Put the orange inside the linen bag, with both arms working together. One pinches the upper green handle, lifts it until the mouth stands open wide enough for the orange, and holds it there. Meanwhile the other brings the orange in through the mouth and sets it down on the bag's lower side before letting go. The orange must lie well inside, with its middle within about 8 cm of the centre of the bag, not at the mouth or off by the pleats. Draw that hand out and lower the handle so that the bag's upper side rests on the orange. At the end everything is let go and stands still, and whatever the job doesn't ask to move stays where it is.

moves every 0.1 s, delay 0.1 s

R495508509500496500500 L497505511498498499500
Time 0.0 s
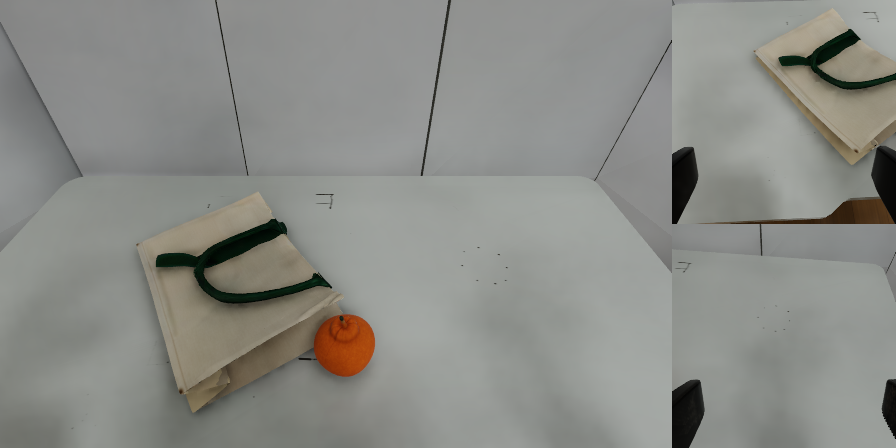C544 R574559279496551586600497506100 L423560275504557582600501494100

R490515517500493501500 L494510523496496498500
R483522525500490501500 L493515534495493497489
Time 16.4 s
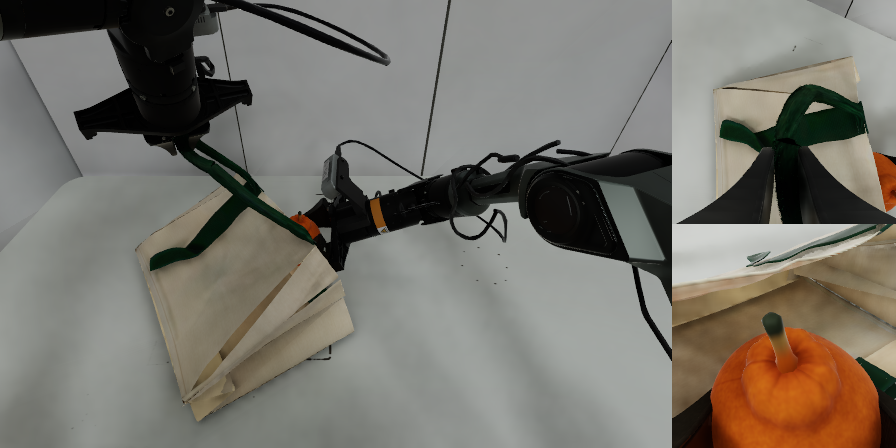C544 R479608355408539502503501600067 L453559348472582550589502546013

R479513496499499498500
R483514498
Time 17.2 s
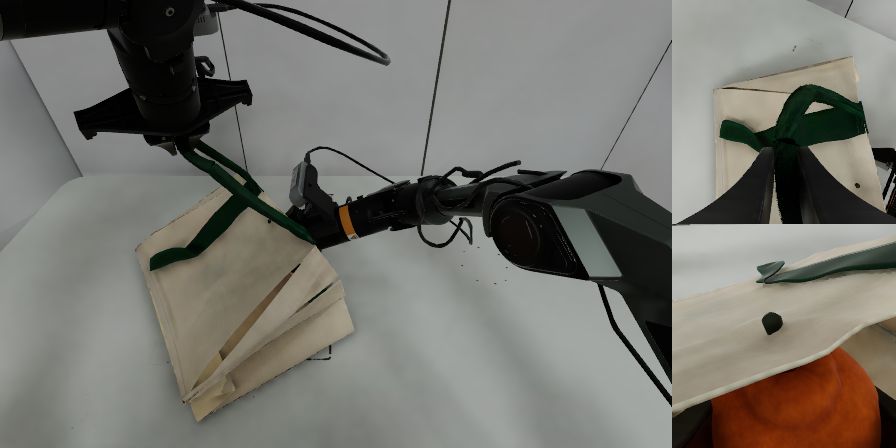C544 R469610352408538499499502600067 L453559348472582550589502546013

R494516499
R497514500
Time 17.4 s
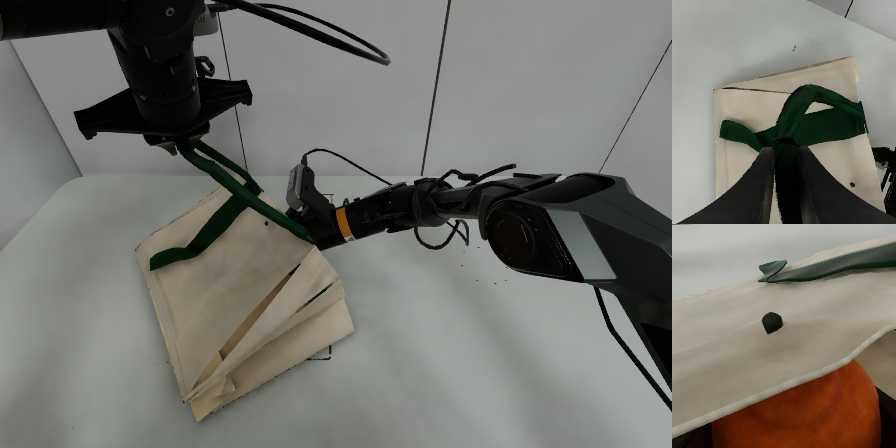C544 R467611352408539498499502600067 L453559348472582550589502546013

R499513501
R501512502
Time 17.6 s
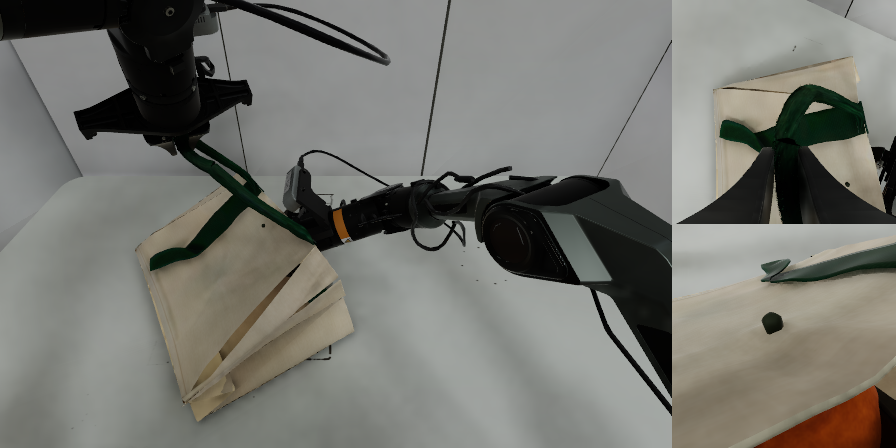C544 R467612351408539497498502600067 L453559348472582550589502546013

R502511503
R502511503
R502511503
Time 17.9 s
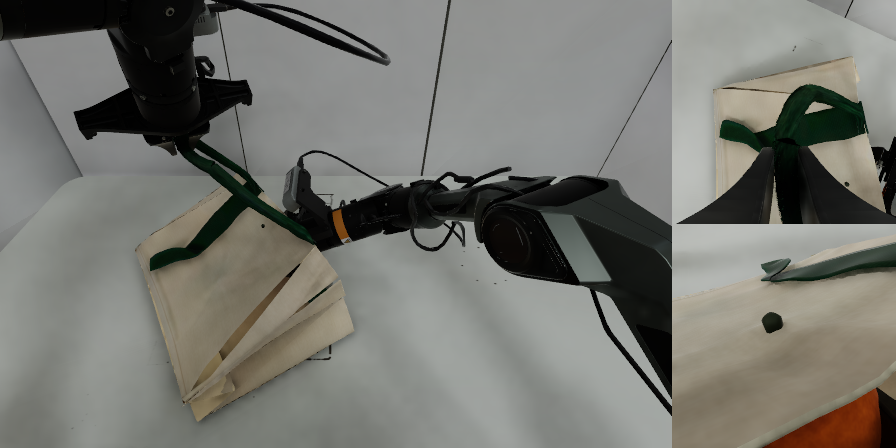C544 R467612351408539498498502600067 L453559348472582550589502546013

R502510502
R501506501
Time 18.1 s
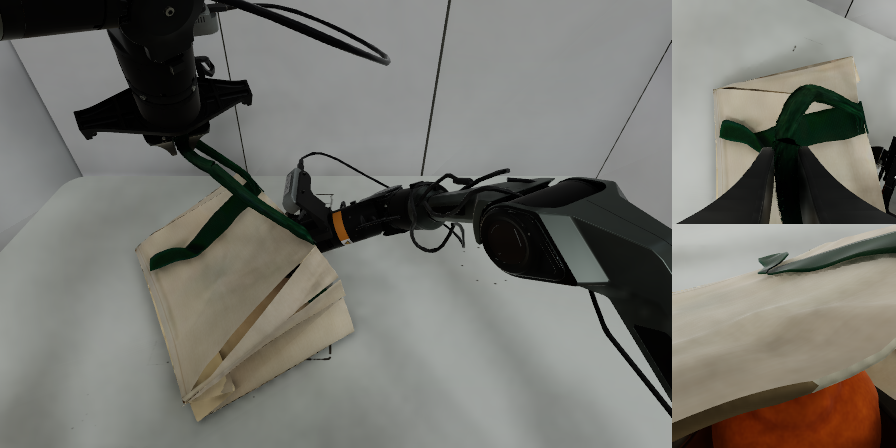C544 R467614352408540498499502600067 L453559348472582550589502546013

R500502501
R500502501
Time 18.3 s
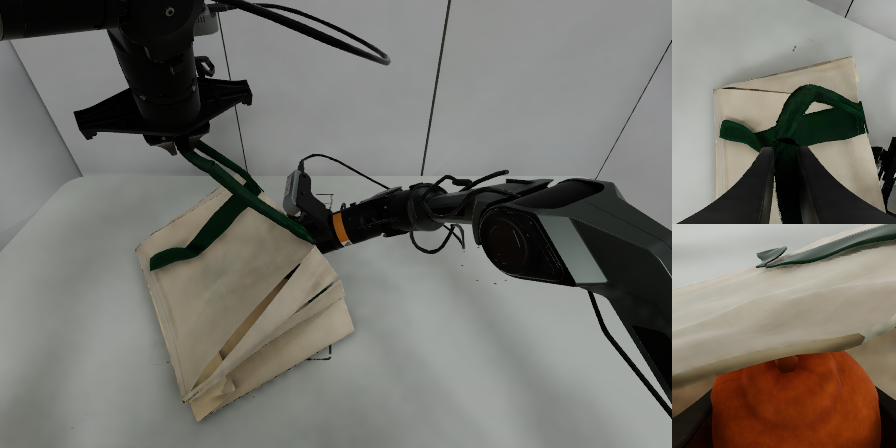C544 R467614352409541498499502600067 L453559348472582550589502546013

hold
hold
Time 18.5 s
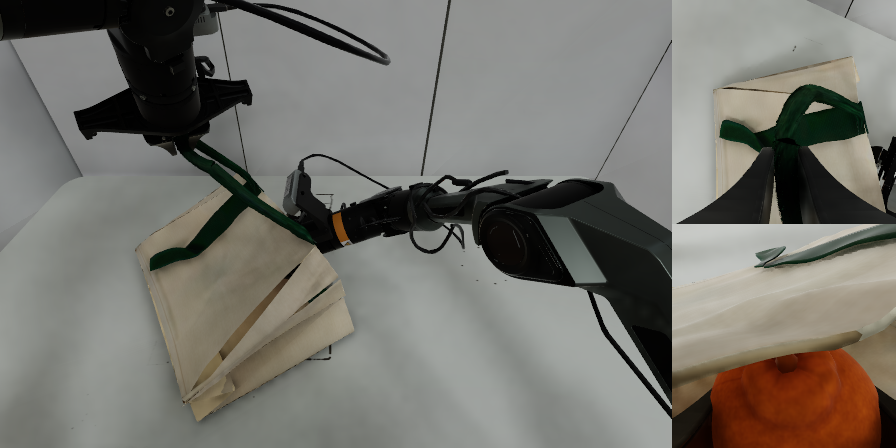C544 R467614352409541498499502600067 L453559348472582550589502546013

hold
R500503500
R500505500
R500507500
R500509499
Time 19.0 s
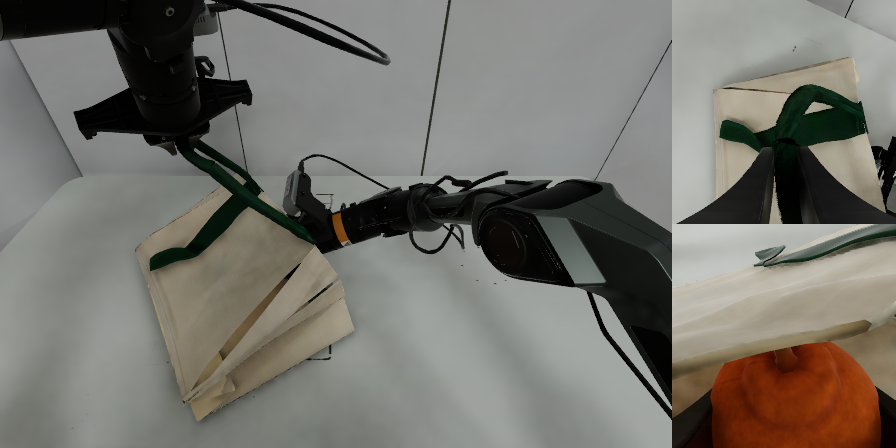C544 R467614352409541499499502600067 L453559348472582550589502546013

R500500500
R500500500
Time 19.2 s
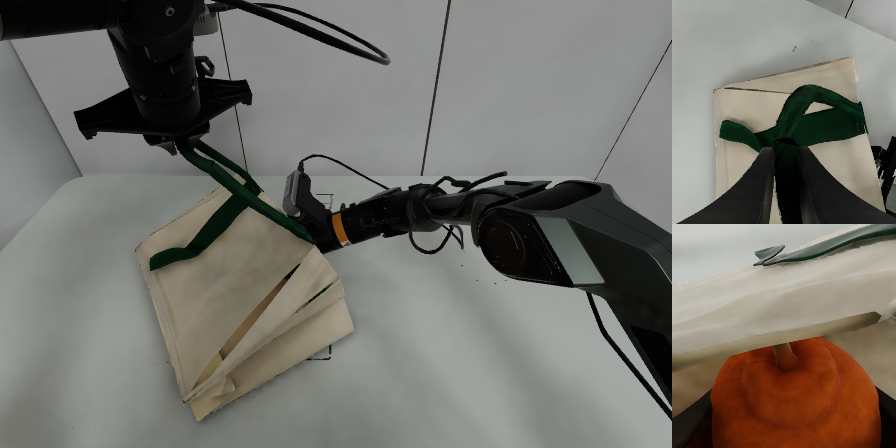C544 R467615352409541499499502600067 L453559348472582550589502546013

hold
hold
R500501500500500500534
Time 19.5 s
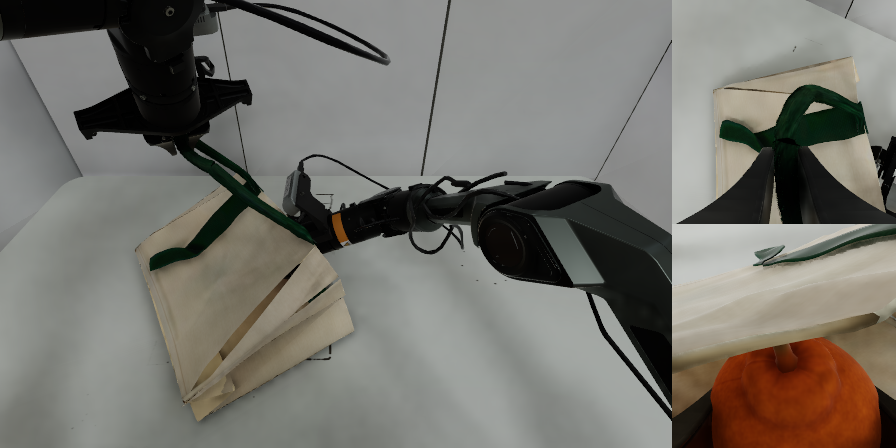C544 R467615352409541499499502600067 L453559348472582550589502546013

R500501500500500500534
R500501500500500500522
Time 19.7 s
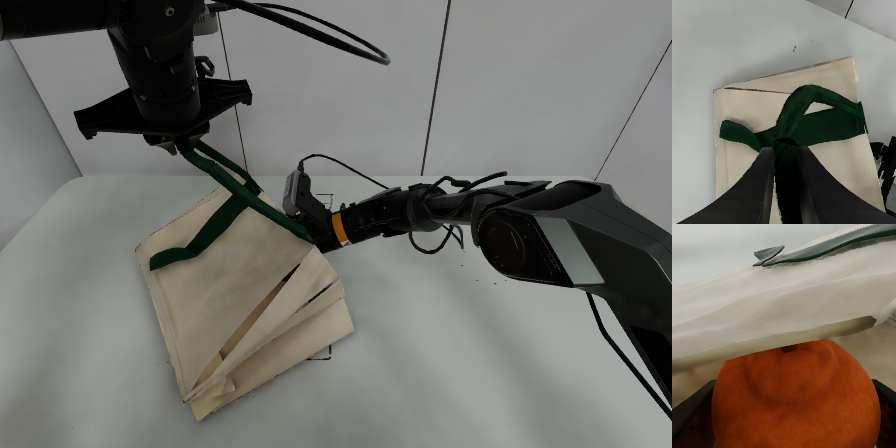C544 R467614352409541499499502600086 L453559348472582550589502546013

R500501499500500500505
hold
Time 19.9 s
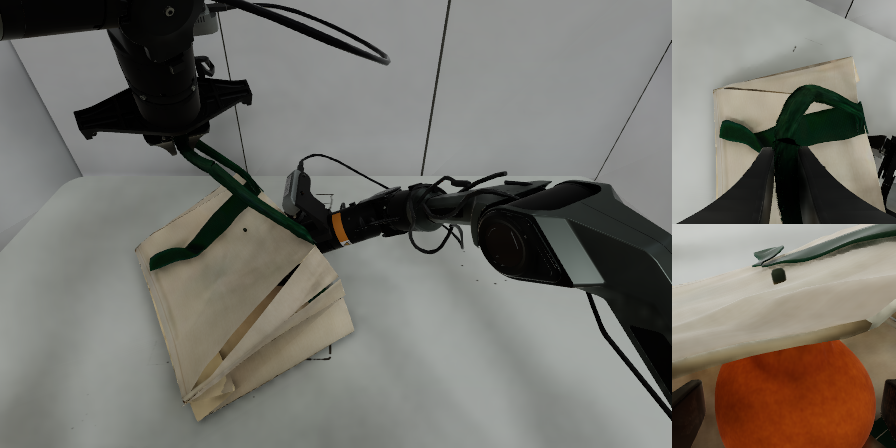C544 R467614352409541499499502600099 L453559348472582550589502546013

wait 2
R509500499
R517498500
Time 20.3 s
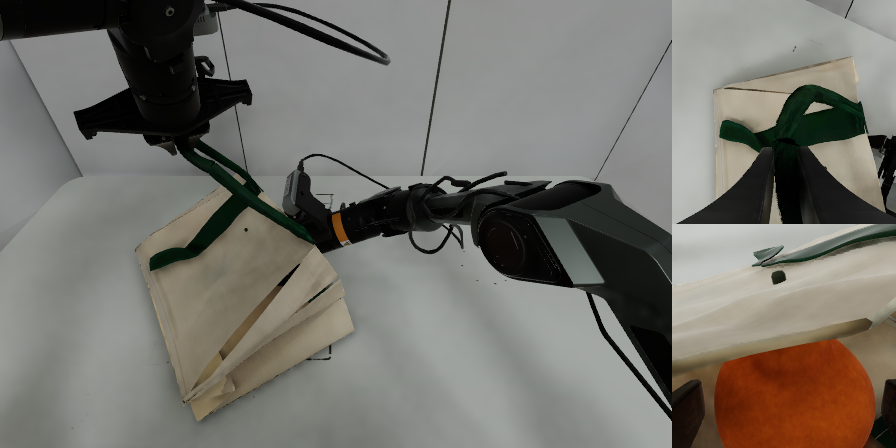C544 R467615352409541499499502600099 L453559348472582550589502546013

R529493504499501500500
R539486510500503501500
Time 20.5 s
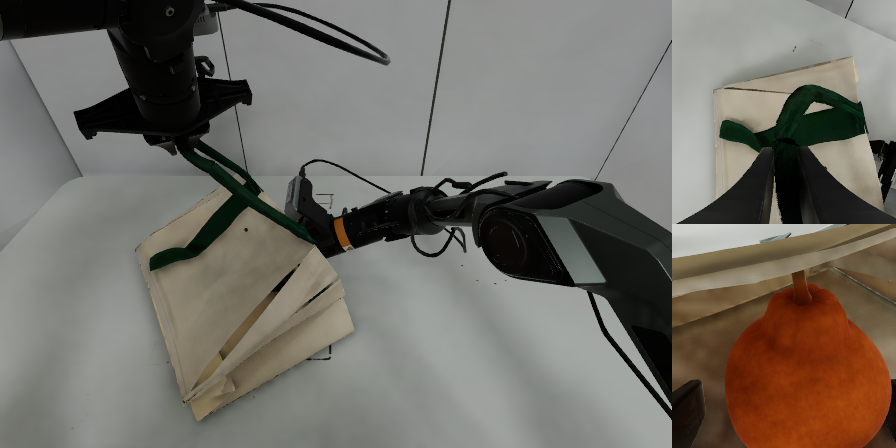C544 R469617351409542498499503600099 L453559348472582550589502546013

R545481514501504502500
R546482514501504502500
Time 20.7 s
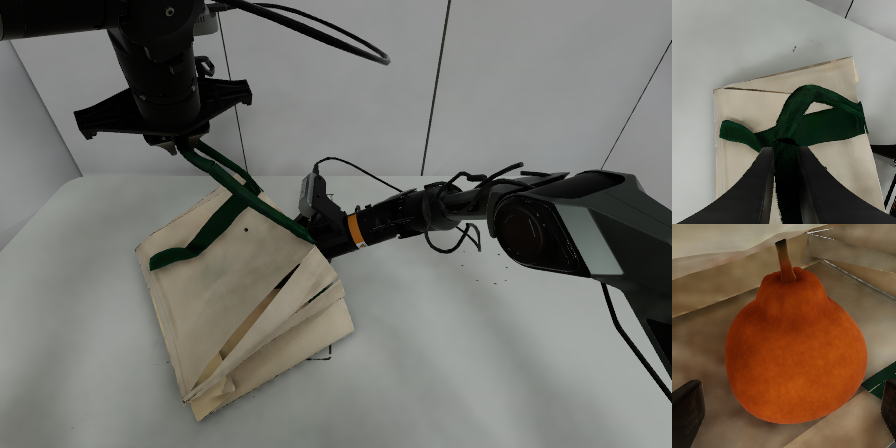C544 R475615353409542500501503600099 L453559348472582550589502546013

R537484511501503502500
R536482510501504502500
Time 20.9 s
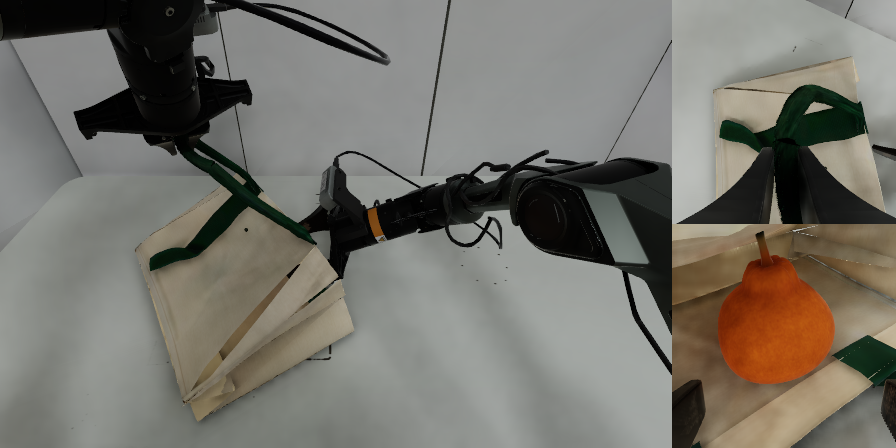C544 R482614355409542503504503600099 L453559348472582550589502546013

R538479508501504502500
R534480507501504502500
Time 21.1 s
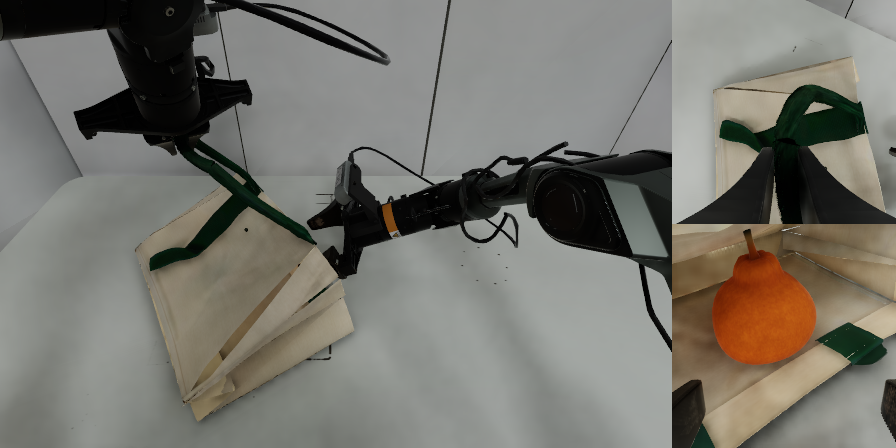C544 R487612357409542505507503600099 L453559348472582550589502546013

R534474507501505502500 L497509498500499499500
R534470505500505501500 L494518496499498499500
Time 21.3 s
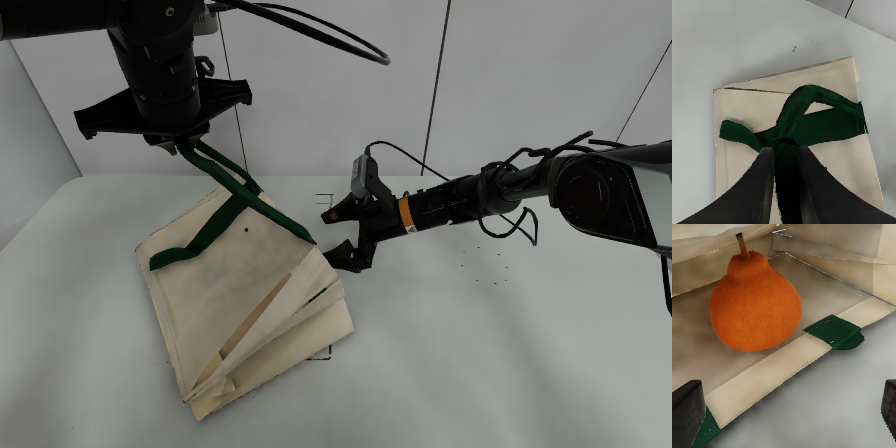C544 R493610358409542508510503599099 L453559348472582550589502546013

R529472503500504502500 L493521496
R526471501500504502500 L488529494497498498500
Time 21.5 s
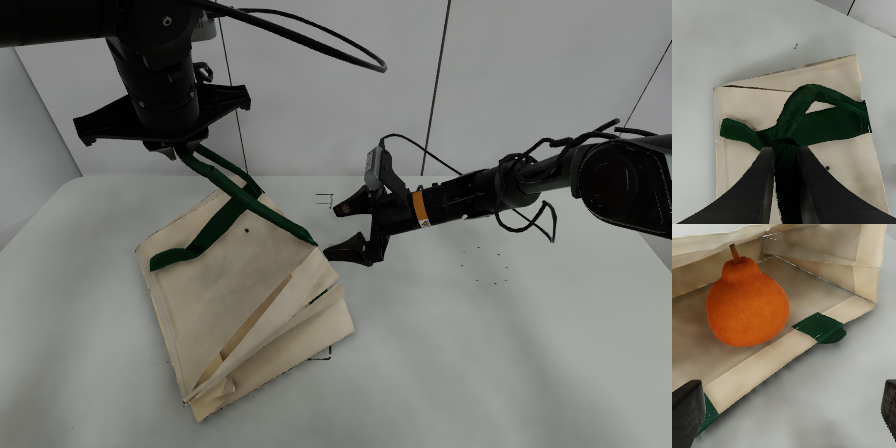C544 R498606359410542511513502599099 L452561347472582549588502547013

R525472499500504501500 L484534492496497498500
R521476498500504501500 L484531492497497498500
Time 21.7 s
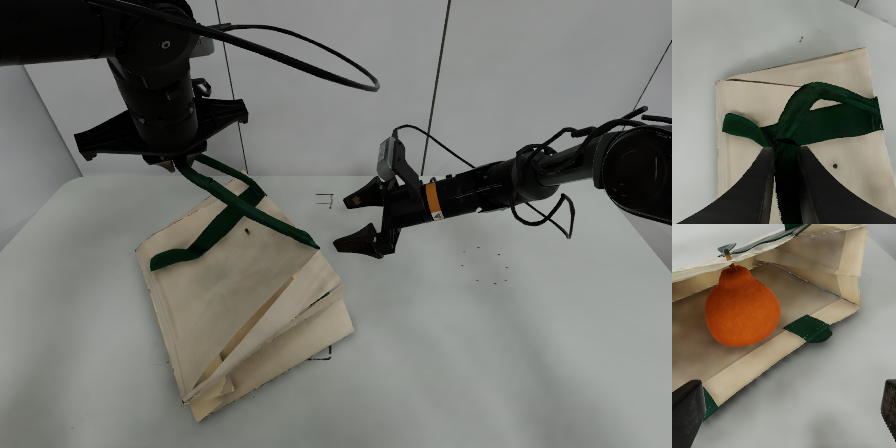C544 R502602360410541514516502599099 L451565346472583548588502548013

R519477499500503501500 L484534491496497497500
R517480499499503501500 L483538491496498496500
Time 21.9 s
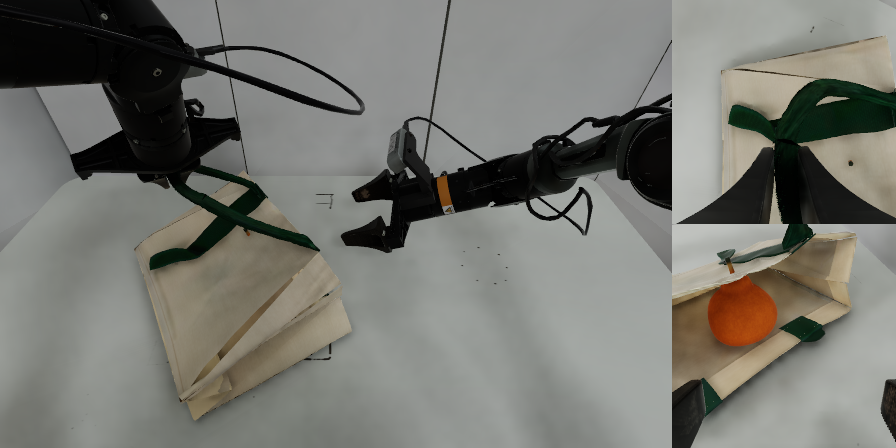C544 R505599360410541516518501598099 L448570344472584546587503549013

R515482499499503501500 L485536492496498497500
R510487498 L487539493495498497500
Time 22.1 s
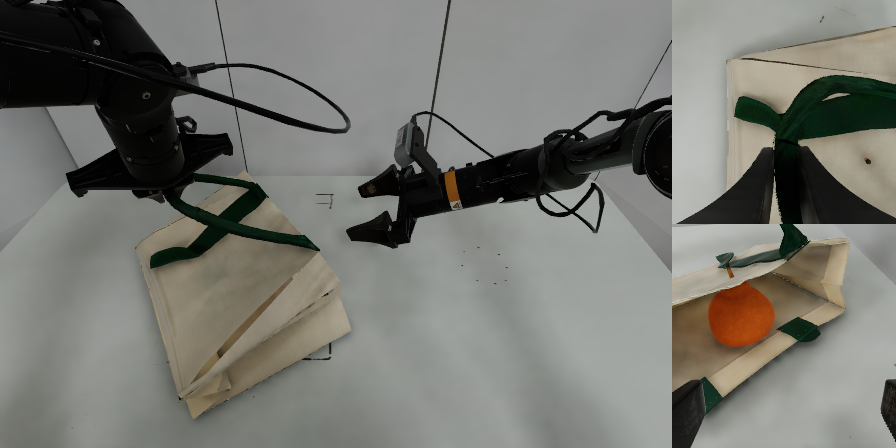C544 R507596360411541518520501598099 L445575343473586544587502550013

R506491498 L489542493495498496500
R504494498 L490540494495499496500
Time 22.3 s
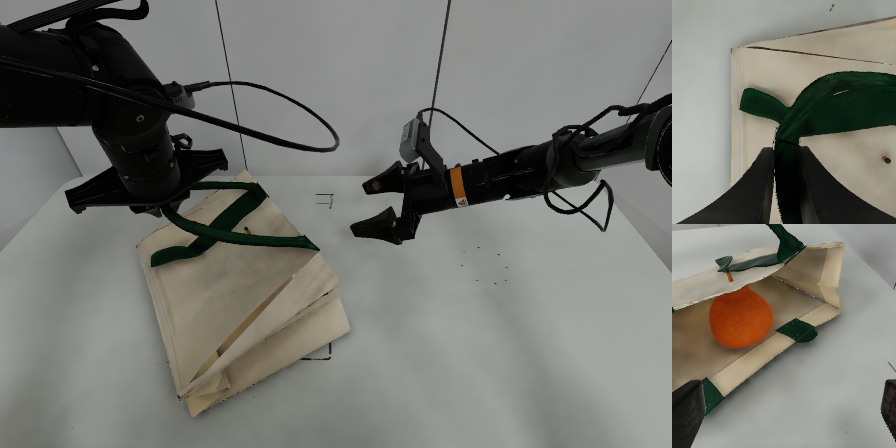C544 R508595360411541519521502598099 L443580342474587542587502550013

R504494498 L493545495494499496500
R504494499 L495549496493499497500
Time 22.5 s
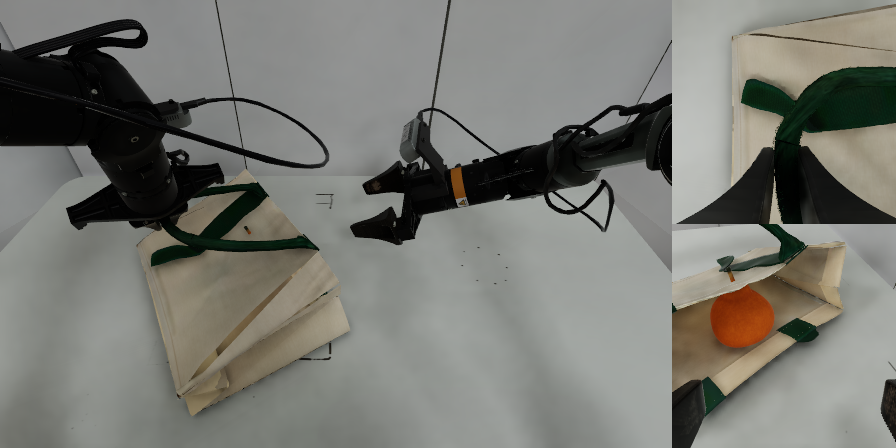C544 R508595360411541519521502598099 L442585341476588540587501550013

R504494499 L497544497494499497500
R503495499 L500543497494499497500
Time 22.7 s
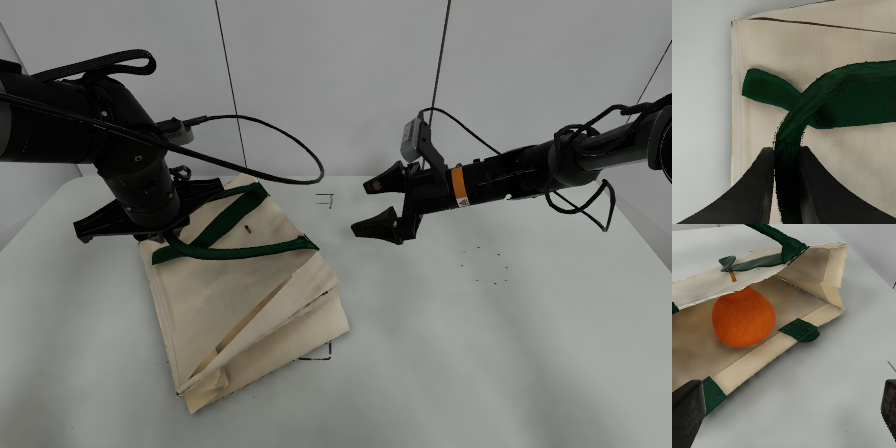C544 R509595360411541519522502598099 L441591341477590538587501550013

R501497498 L502542499494499497500
R500499498 L503539499495498497500
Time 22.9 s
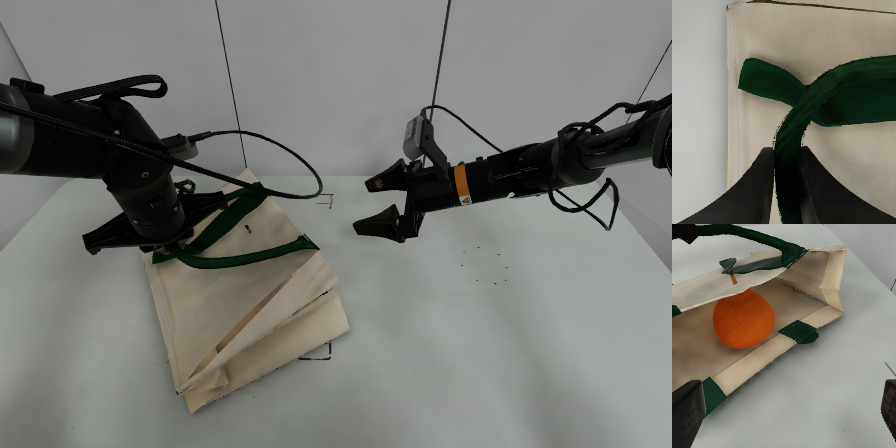C544 R509594360411541519522502598099 L441597341478591536587502549013

L503535499495498497500
L501524497496498497500
